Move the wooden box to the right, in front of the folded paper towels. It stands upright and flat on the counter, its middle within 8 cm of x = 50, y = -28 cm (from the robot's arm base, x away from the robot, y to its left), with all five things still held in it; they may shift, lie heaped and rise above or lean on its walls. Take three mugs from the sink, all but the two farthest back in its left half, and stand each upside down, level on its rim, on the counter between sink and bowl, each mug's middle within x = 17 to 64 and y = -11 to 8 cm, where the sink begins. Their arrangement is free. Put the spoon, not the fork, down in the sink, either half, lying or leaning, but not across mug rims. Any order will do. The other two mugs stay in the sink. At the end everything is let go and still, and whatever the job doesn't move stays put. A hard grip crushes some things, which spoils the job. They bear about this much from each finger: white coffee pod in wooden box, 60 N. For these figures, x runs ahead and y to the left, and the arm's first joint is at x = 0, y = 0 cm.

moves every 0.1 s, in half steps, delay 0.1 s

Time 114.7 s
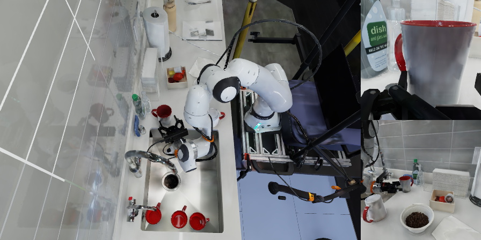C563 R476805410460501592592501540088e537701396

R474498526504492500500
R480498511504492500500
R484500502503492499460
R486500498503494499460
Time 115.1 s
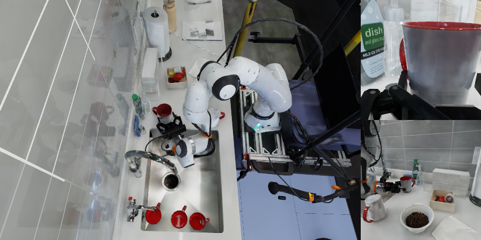C563 R474805415459501591591500541087e537701398

R487500499502494501460
R487498499504494502460
R487498499504494502460
R489498500502496501460
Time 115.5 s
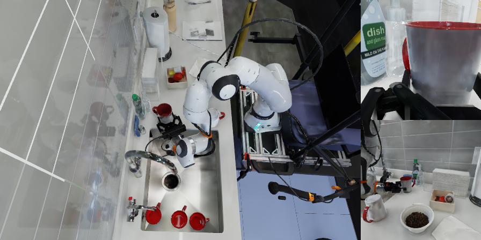C563 R473805415458500591591500542081e537700398

R494500500
R496500498
hold
hold
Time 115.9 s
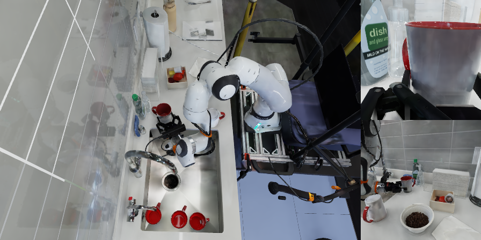C563 R472805415457500590590500543081e537700398

R499476497499500502490
R500454496498500506490
R500430494493500517490
R505412493489500528490e535428499
R511402494483502536490e540420501
R519400495480502539490
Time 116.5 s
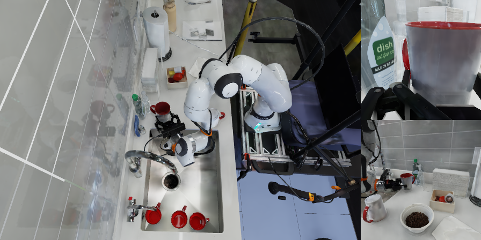C563 R470798414455499589589507545081e539696398

R522424498466504568490
R525452502452504595490
R526476506443506613490
R524490510437506621490
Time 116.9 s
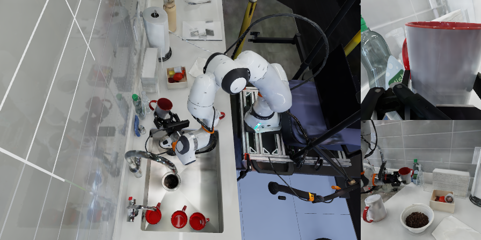C563 R470788413454498589579544542081e543688398

R522494509434506624490
R519490508435506627490
R517488507434506629490e504492506
R513486505436506629490e503494503
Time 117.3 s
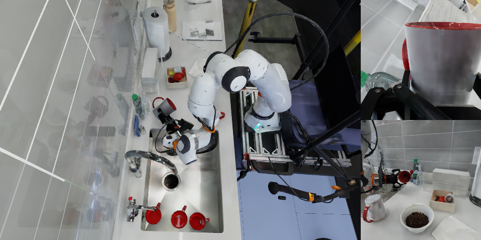C563 R471789413455500589536592518081e543687399

R514486503436506629490
R514486503437506628490
R514486503437506628490
R514486503437506628490
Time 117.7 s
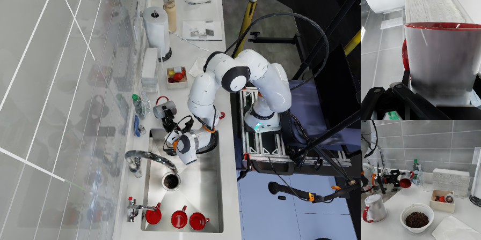C563 R471789413455500589473595486081e543687399

R513486505436506629490
R513486505436506629490
R513486505439506628490
R513486505439506628490e498500510
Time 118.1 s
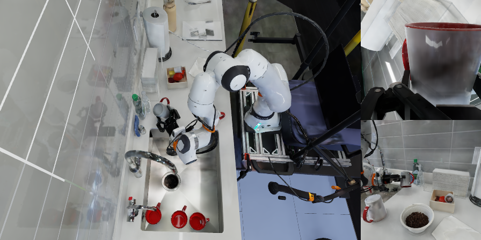C563 R471789413455502589423550460081e543687400

R511498505458506591490e493512508
R510512502477506556490
R508524501490506529490
R506532500498506516490
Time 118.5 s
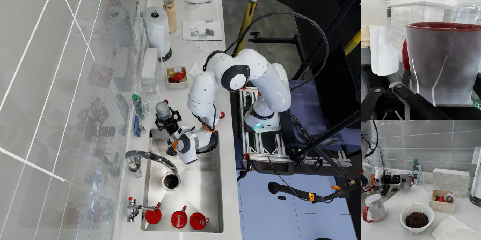C563 R471790413455503589411505455081e543688400

R502524501500506511490
R500522500503506510490
R498518499503506508490
R498516499505504509490e478542512
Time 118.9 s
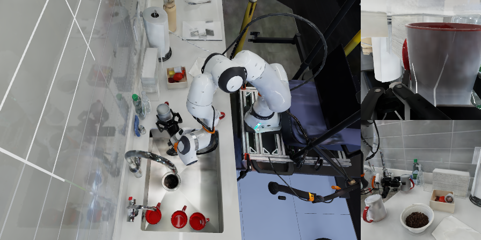C563 R472795413455504589411502455081e541691400

R498510499505504509490e479540515
R500512500503506508490
R502514501501508507490
R502510501501508507490
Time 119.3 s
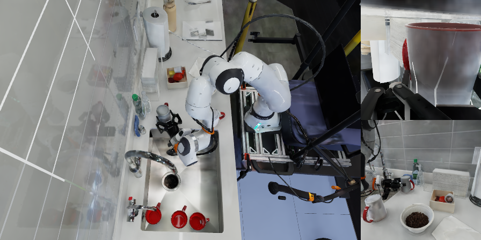C563 R471798413454502589411502454081e539694401

R502508501501508507490
R504508502501506507490e483534525
R504508502500506506490e484532524
R506508502500508506490
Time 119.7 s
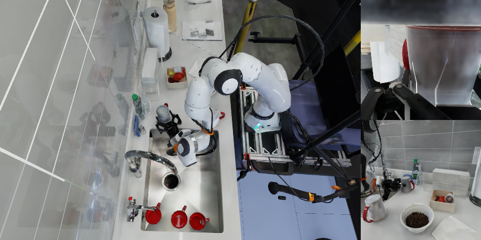C563 R471799413454501589411502454081e538696401

R507508503498508504490
R507508503498508504490
R507508503498508504490
R507508503498508504490
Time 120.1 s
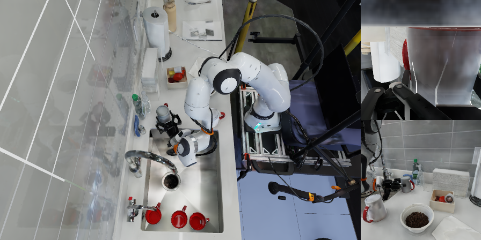C563 R471799413454501589411502454081e538697402

R506508502498506504490
R504508502
R504506502
R501506503
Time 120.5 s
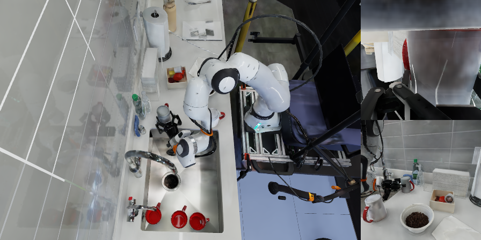C563 R471799413457500590410500457081e537699404

R501506503
R501506503
R502506501
R502506501
R502506501499500497514
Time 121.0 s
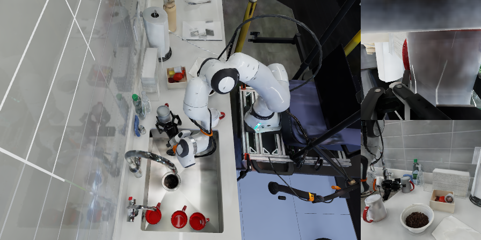C563 R471799413457500590410499457081e537700404

R502506501499500497507
R502506501499500497507
hold
R498494499
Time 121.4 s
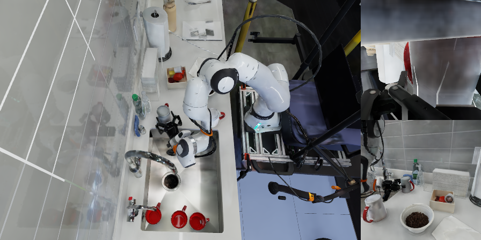C563 R472801413457501590410500457088e536700404

R497490497
R497490497
R497490497
R497490497
R497490497
R497490497
R508486475
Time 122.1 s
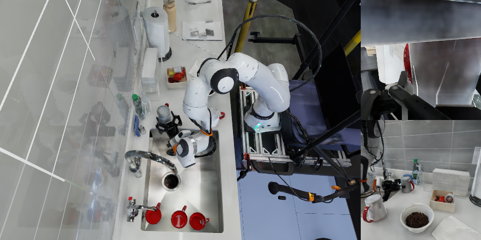C563 R472801413457501590410500457088e536700404

R521484454
R534478432
R545468421
R551462417
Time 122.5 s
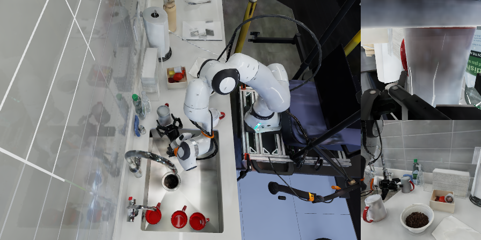C563 R473799406456502590410499456088e537699402

R541468441e502500479
R538482444496496490500e506488496
R536500443489490478500
R534504460489492478500
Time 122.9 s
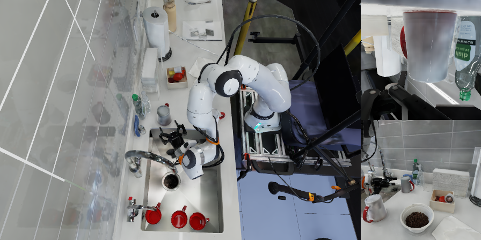C563 R478796393454505588411500453088e538698397

R535510452485488472500
R535514445482484469500
R531510456485486472500
R533510451484486472500
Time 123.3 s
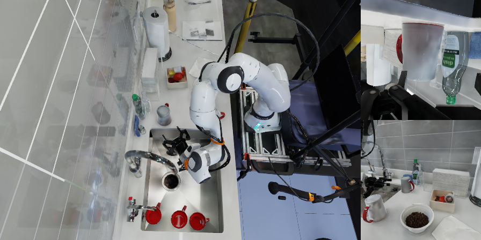C563 R482798383448518584416506446088e539695399

R534512443482484469500
R530510454485486472500
R532510448484486472500
R534514443482484469500
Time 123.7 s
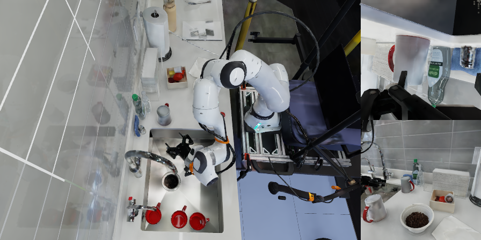C563 R485800373444533576422512438088e541692400

R529512456485488472500
R531512450484486472500
R532514444482484469500
R529512456485486472500
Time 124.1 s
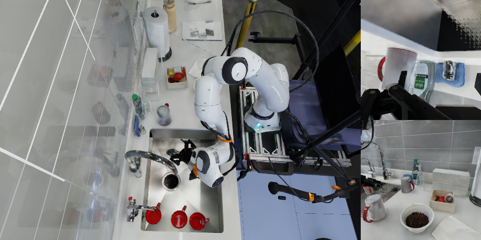C563 R489803362443548567430515430088e542690403

R529510449484486472500
R532514442482484469500
R528510453485488474500
R530512447485488472460
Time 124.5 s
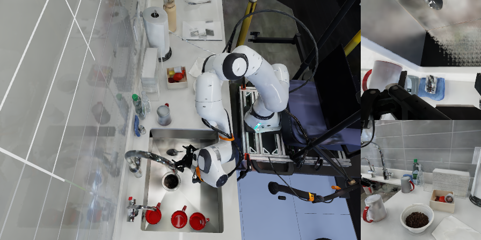C563 R493805352445562556440517422088e542689406

R533518440484486470460
R531518446485488472460
R533522440484488472462e493512512
R535526435484490470471e488520508
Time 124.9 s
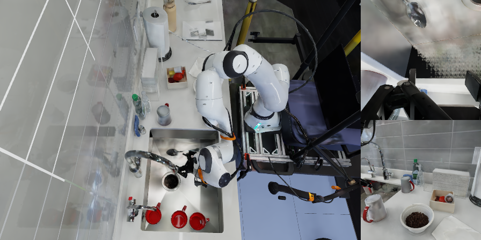C563 R497807341448572546449517415063e542688407

R536526424482490469480
R525520445488494476489
R522520440488494476500
R525524433487492473500
